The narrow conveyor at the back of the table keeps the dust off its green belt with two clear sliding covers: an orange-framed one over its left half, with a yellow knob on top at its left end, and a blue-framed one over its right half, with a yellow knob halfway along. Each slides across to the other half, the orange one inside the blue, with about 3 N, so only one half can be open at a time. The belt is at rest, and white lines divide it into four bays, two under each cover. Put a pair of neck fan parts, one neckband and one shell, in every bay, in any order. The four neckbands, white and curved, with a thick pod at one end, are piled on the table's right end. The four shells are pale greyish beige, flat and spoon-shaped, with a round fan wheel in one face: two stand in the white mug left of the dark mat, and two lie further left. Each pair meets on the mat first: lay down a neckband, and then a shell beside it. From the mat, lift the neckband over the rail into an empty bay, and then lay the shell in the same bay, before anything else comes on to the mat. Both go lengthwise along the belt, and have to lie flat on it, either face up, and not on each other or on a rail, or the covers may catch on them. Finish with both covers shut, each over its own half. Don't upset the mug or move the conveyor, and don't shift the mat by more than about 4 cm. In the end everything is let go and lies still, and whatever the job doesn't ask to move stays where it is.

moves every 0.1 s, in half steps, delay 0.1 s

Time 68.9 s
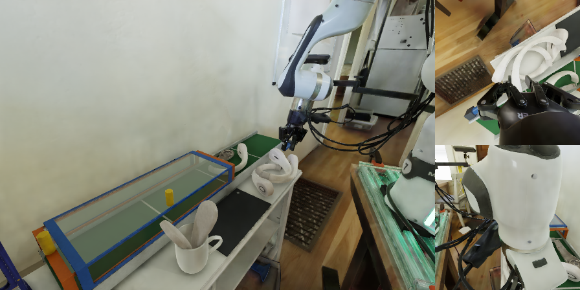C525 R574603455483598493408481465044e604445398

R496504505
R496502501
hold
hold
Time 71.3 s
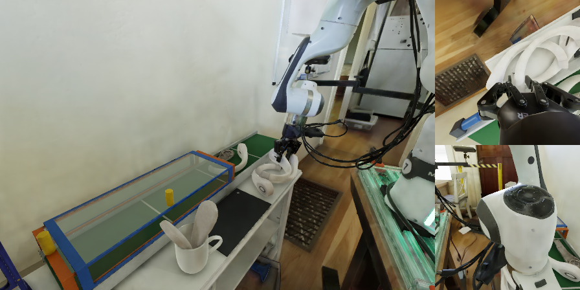C525 R570618456482598494409481463044e601456408

R498508497500500503460
R499508498498500501460
R500508497498500501471
R500508497498500501471
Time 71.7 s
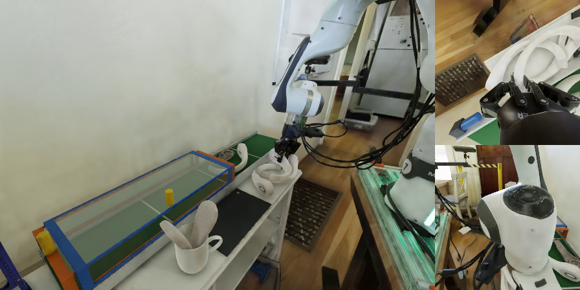C525 R570617456482598494409481463029e602456408

R500508497498500501471
R503492490
R503476485
R503440485
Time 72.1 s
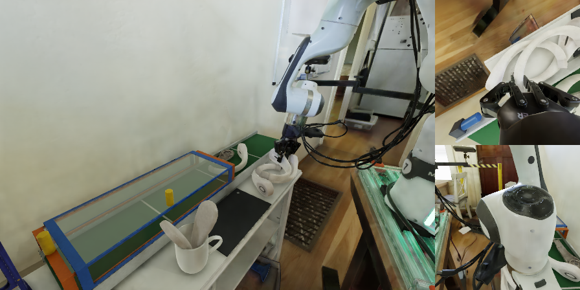C525 R570617456481598494409480464029e602455408

R503404485
R501388492
R501384494
R503410490
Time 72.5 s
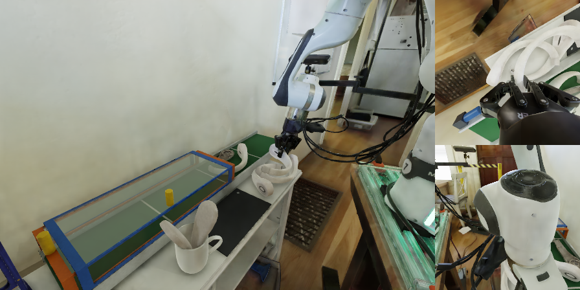C525 R570610457480598495409479463029e603451405

R505440484
R506466478496502495490
R505482476495502494490
R504486479496502495490
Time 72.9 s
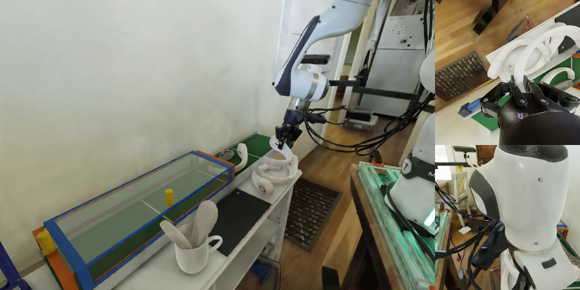C525 R570602458479598495410479463029e604446399

R501484484
R501484492
R500488497
R503492500
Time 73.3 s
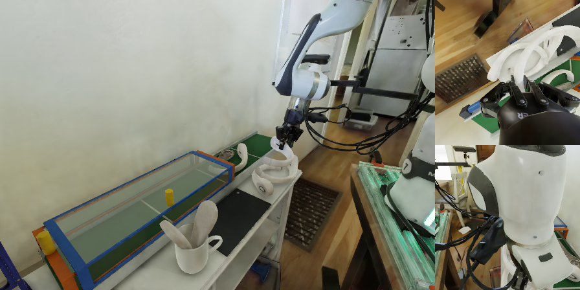C525 R570601455481598494409480463029e604444397

hold
hold
R498506501
R498506501
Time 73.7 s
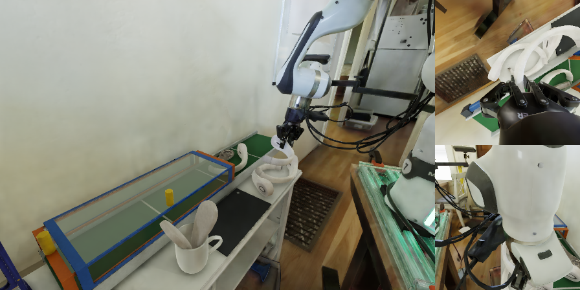C525 R570600455481598494409480464029e604443396

R497504502
R497504502
R497504502
R497504502
R497504502
R485496487500490500490
R471486472503484500490
R444482440507462500490
R424478414513442500490
R415476399517422499490
